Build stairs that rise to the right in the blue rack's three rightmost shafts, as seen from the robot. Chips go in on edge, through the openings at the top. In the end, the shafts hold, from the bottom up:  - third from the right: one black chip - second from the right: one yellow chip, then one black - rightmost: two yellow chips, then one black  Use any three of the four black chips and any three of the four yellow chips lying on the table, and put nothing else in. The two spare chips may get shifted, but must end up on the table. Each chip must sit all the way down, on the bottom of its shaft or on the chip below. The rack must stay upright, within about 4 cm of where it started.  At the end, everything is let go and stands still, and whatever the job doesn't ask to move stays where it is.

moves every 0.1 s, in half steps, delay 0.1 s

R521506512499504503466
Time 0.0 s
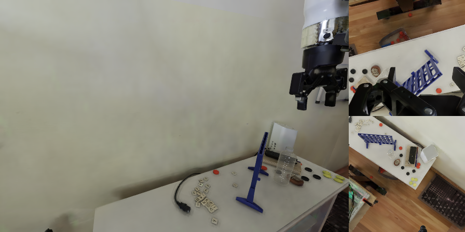C517 R601529352511599492402509485088e642436251

R544510524498510505466
R588524548493520510468
R623536569491528515479
R650552584489536518489
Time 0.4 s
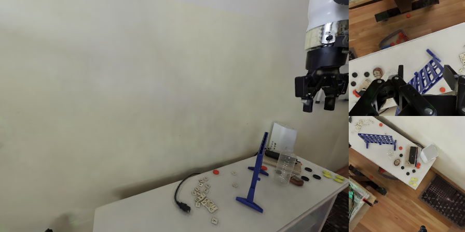C517 R609531356505599489400505494055e642435254

R661562590485544520500
R659570590481552522500
R652572594478560525500
R642578596476570529500
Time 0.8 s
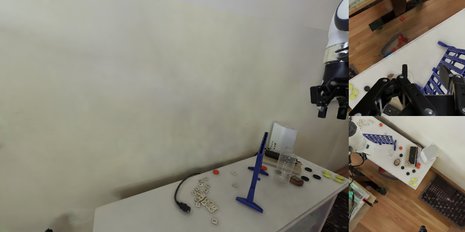C517 R634541366490598482402494521054e641433267

R641584599472578530500
R639594600470584531500
R641600599467588530500
R639610593466588531500
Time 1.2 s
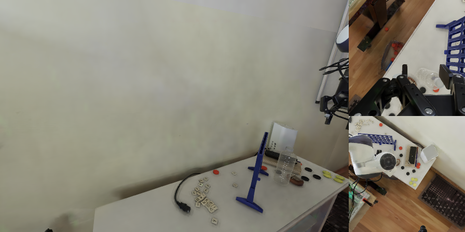C517 R655553377466592480423485562054e643434292

R635614590465588534500
R633622589465586534500
R630626588467584535500
R624634585472576535500
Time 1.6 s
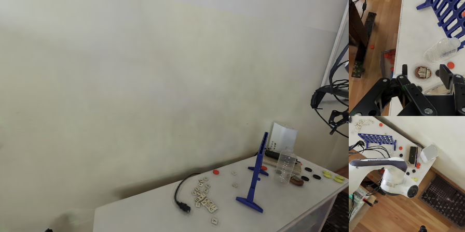C517 R674571388444582489462486591054e652446318

R620638582474568534500
R612644579477558532500
R606650579482552532500
R590658578485544531500
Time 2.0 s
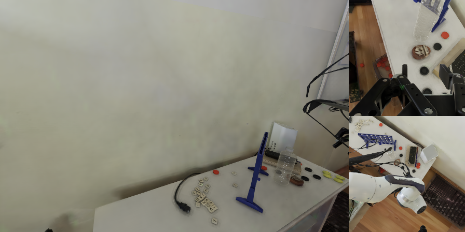C517 R692592396431572503496493600054e666468335

R576666576487538530500
R540656565491526524500
R510644557494518520500
R490604546495510513500
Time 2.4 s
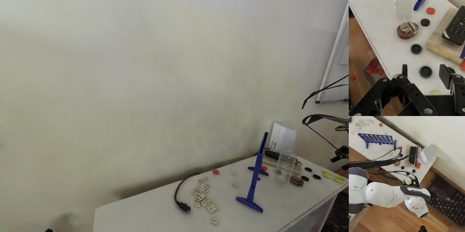C517 R700616402424565512513498599054e679490341

R481570540498506510500
R489532534498504505500
R499508527
R508496523
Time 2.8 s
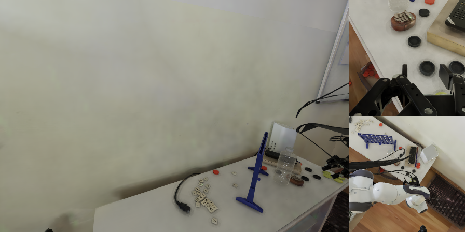C517 R697626405423562511514500599054e681501343

R508494518
R507496515
R505498511
R502500510
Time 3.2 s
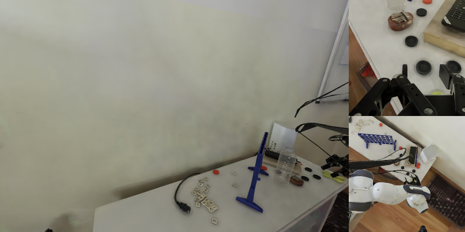C517 R697625406423563512515500599054e681502343

R501500506
hold
hold
hold
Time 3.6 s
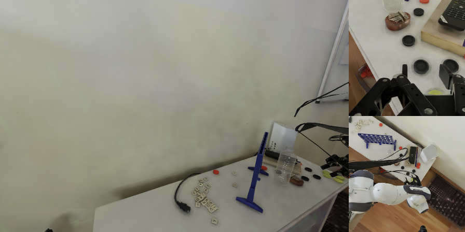C517 R698625407423562513516500599054e682503343

hold
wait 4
R490510502
R479522507
R469534510
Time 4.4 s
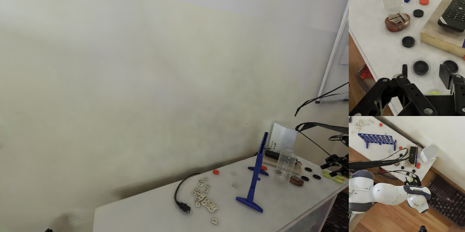C517 R697625408422561513516500599054e682504343

R466544511
R470546511
R475542509
R484534507501500493500
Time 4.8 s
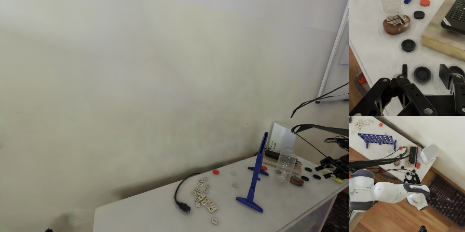C517 R691630409421559513516501599054e681506344

R492528506501500493500
R500522504501500493500
R502520504502500495500
R503518503502500495500
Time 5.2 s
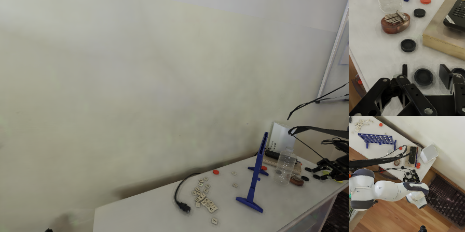C517 R689632409421560513516501599054e680507344

R503518503502500495500
R505516502501500493500
R506516504501500493500
R506514504502500495500
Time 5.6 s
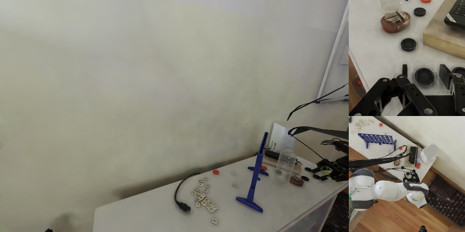C517 R689633409421560513516501599054e680508344

R504512505502500495500
R503512503502500495500
R503512503502500495500
R503510503
R501508502
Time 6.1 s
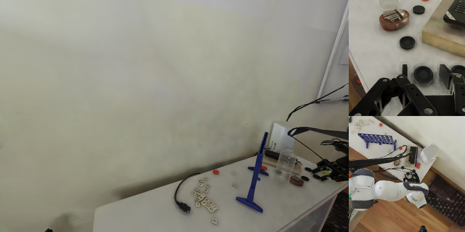C517 R690634410422561513517500599054e680508344

R500504500
hold
hold
hold
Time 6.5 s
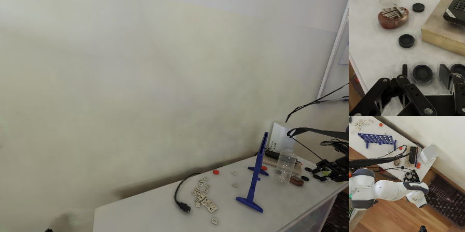C517 R690635410422561513517500599054e680508344

hold
R501500497500498500460
R501500497500500500460
R500500496500500500460
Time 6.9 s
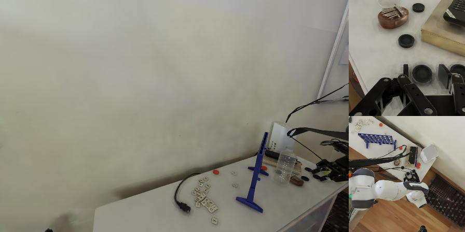C517 R690634410422561513516499599041e680508344

R500502496499500498460
R500504496499500498470
R500504496499500498470
R498482496499500498470
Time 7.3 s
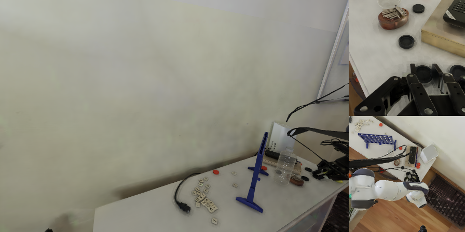C517 R690634410422561513516499599030e680507344

R498460495
R481410491514486492490
R463360486527472486490
R435324477545454478490
R410306462555440471490
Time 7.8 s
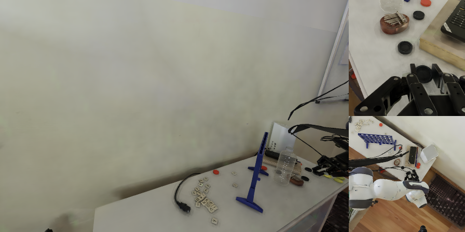C517 R688623412424564514506486599030e675495344

R394314445564428467490
R384330432572420465490
R386354422574412464490
R389372420576410464490
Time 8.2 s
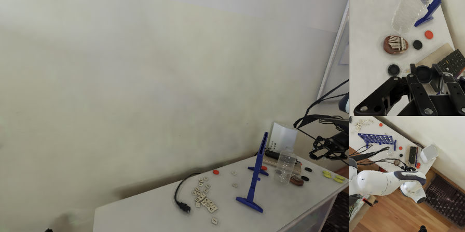C517 R675601410432573511465455582030e663470338

R394384425576406464490
R398392430575404462490
R401396435574402460490
R400398438574400460490
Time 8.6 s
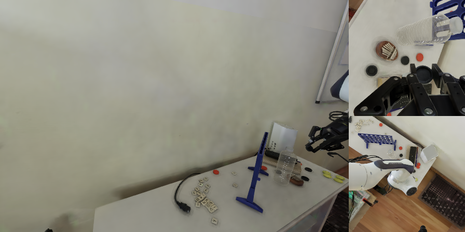C517 R661587404442581512426442534030e652451325

R394398440572398456490
R389398443572396455490
R372400446569394454490
R357400450566394453490
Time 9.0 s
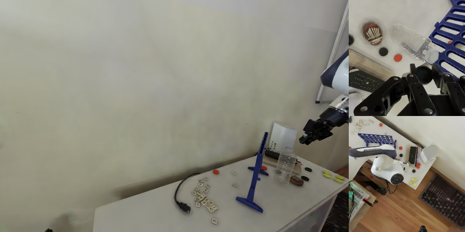C517 R644575400453587516413459472030e643439309

R342414462558404454490
R334426472553414456490
R347456486539434465490
R365482497528450474490
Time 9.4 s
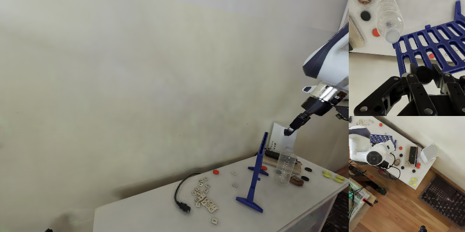C517 R618566398464591522430490429030e635434295

R410504505517470484490
R447518513508482490490
R479516512504490494490
R494510511503494497490
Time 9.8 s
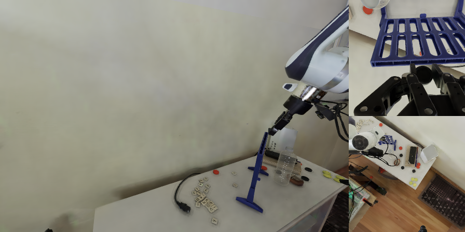C517 R606567397468591524438499421030e632433294

R497500512
R495494513
R492490512
R492490512
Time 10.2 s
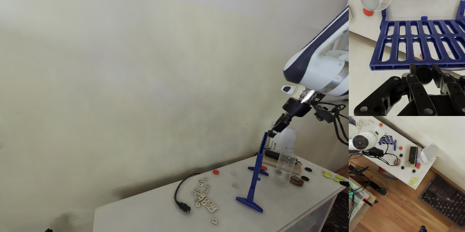C517 R607569397468592524439500421030e632434295

R494492511
R495494509
R497498503
hold
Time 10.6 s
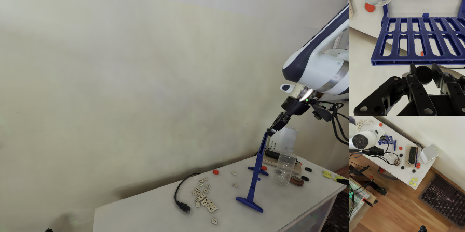C517 R606567399468591525440501420030e632434295

hold
hold
hold
hold
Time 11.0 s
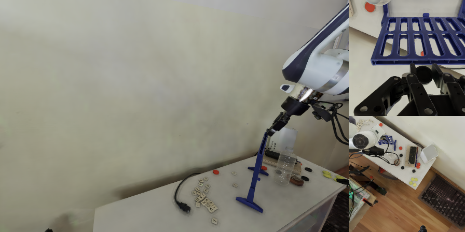C517 R606568399468591525440501420030e632434296

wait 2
R494506501
R489512500498498501490
R487518501
R488522503
R490520507
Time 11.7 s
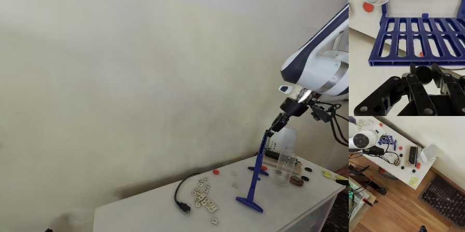C517 R605569399468592523441500419030e631434297

R493518508
R495514509
R495512509
R497512508
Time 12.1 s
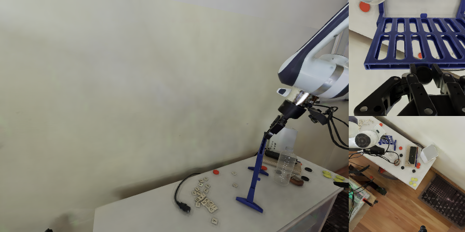C517 R604572399467592522441498419030e631435300

R499510507
R500508504
R500504504
R500502504
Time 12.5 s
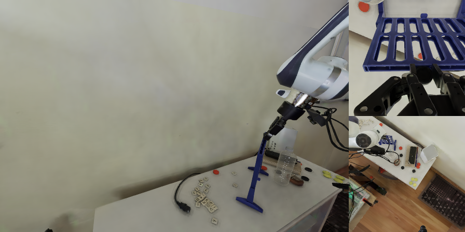C517 R604573399467592522441498419030e631435301

R500502504
R500500504
hold
hold
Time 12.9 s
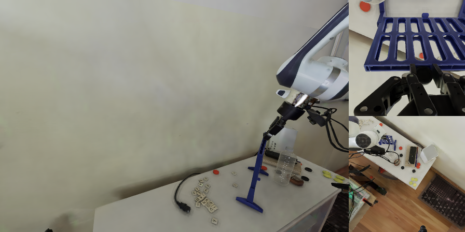C517 R604573400467591523441499420030e631436301

hold
hold
hold
hold
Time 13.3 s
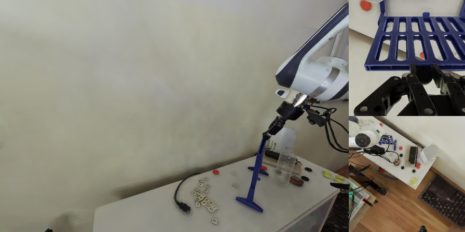C517 R604573400467592524440500420030e630436302

hold
R503502497
R503502497
R503502497
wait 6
R500498500500500500514
R500498500500500500514
R500498500500500500514
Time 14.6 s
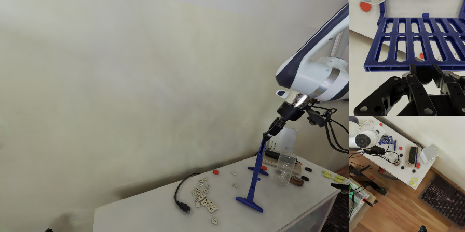C517 R604573400467592524440500420037e630436302

R500498500500500500508
hold
hold
R513482494500500500510
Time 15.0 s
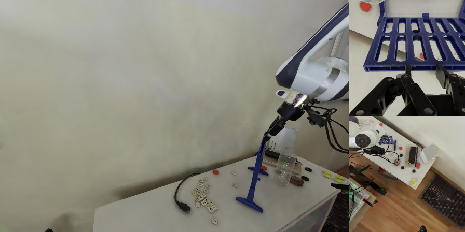C517 R604573400467592524441500420044e631435301

R526466488500500500510
R570458471495506504508
R611454450491512509500
R650470439483528516500
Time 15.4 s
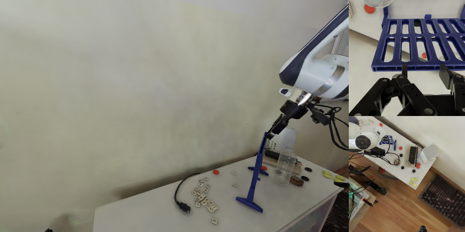C517 R611570399467591525437498422054e633434298

R671486436477540521500
R676508443467554530500
R671524451461566535500
R664538465451580542500
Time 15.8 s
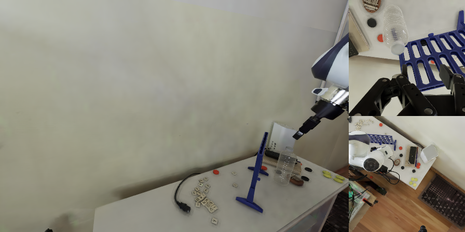C517 R638570391461589523421481442055e639434294

R659548483444590545500
R649556501438594548500
R644562512434596547500
R635566518429596547500
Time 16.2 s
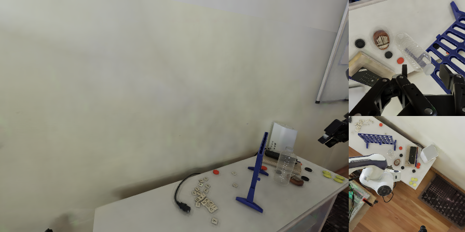C517 R661575386451585521413452492055e647437302

R629568523427598548500
R626568526427596548500
R626570526426596549500
R631572528426594549500
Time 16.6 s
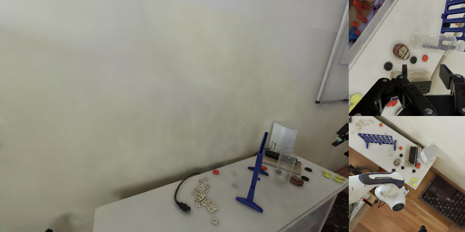C517 R680583387442579520436441550055e657446317

R636576529424592550500
R646584531423590552500
R653592532423588552500
R658602538426578551500
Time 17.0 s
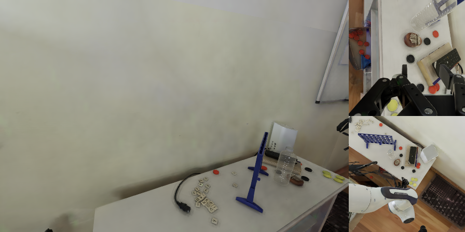C517 R701592391435572524483456588055e671462328

R659610542432570548500
R649622553439558545500
R635626562447548539500
R592602553463530530500
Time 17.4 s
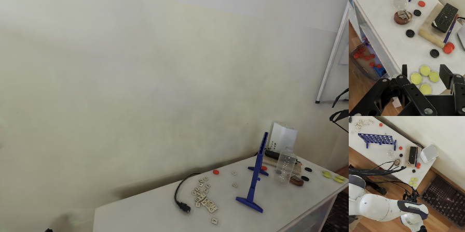C517 R723607395430566527523485596055e686486333

R561594567475518522500
R535584578481514517500
R508574562484508514500
R491570539488506512500
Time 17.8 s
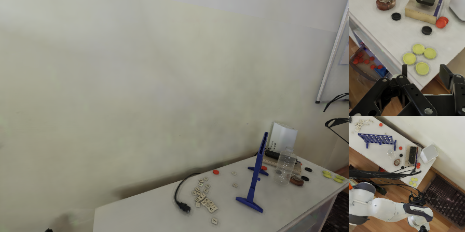C517 R730619404428564527531495595055e694509333

R490548516492504512500
R497524503494504511500
R504508498496504511500
R505498496495504509500
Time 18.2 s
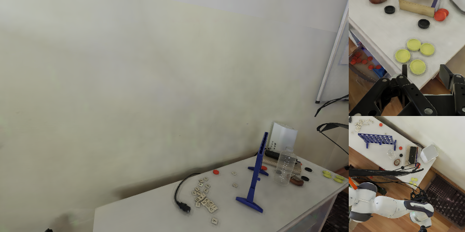C517 R729626407428564526531497595055e695519332

R502498495495506509500
R499500492495506509500
R499502492497504508500
R499504494498502505500
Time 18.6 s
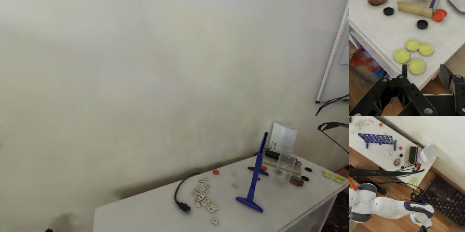C517 R729625407426562527533499594055e695520331

R501502497
hold
hold
hold
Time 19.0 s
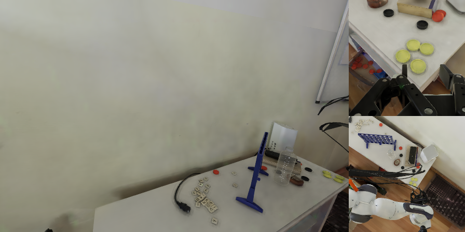C517 R729625407426561527534499594055e696522330

hold
R498502495
R498502495
R497502497
